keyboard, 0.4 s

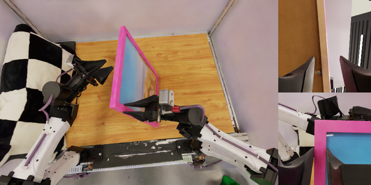R -43 466 98, -93 -35 8, 8 3 100, 21. L -125 452 256, 69 -19 70, -30 -95 4, 44. Camera 844, -1 95 32, 100 1 0

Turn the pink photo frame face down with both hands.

R> x21 L> r1
